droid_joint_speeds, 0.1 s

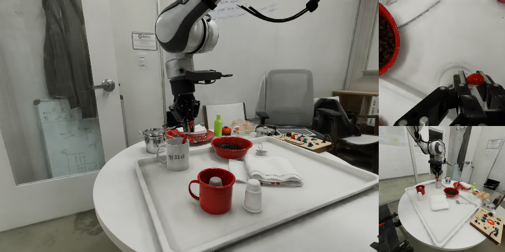R joints 14 46 4 -75 -4 111 -3, 672 199 155, -16 -6 -99, -37 93 0, 16. Camera 134 490 327, 85 -46 -26, -48 -88 -2

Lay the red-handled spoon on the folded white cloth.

[-0.01, -0.25, 0.01, 0.04, 0.01, -0.29, -0.01, 1.00]
